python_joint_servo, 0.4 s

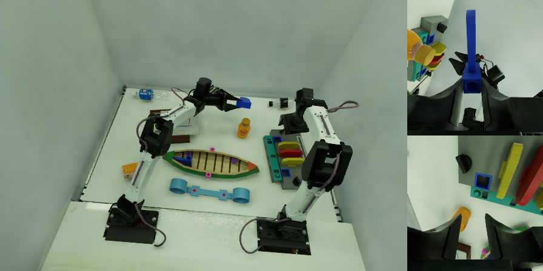R joints -5 105 93 -59 5 74, 417 -321 151, 32 -12 -94, -94 -19 -30, 41. L joints -27 139 117 1 46 -101, 503 -106 209, 27 -93 -24, 49 -8 87, 28. Camera -195 21 944, 56 2 -83, 7 -100 2
right.servo_j([-0.088, 1.833, 1.623, -1.022, 0.090, 1.294])
right.gripper.move(0.041)
left.servo_j([-0.465, 2.428, 2.050, 0.020, 0.797, -1.762])
left.gripper.move(0.028)

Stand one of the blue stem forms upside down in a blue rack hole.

right.servo_j([-0.145, 1.824, 1.478, -0.582, -0.592, 1.278])
right.gripper.move(0.052)
left.servo_j([-0.465, 2.433, 2.046, 0.016, 0.794, -1.761])
left.gripper.move(0.000)
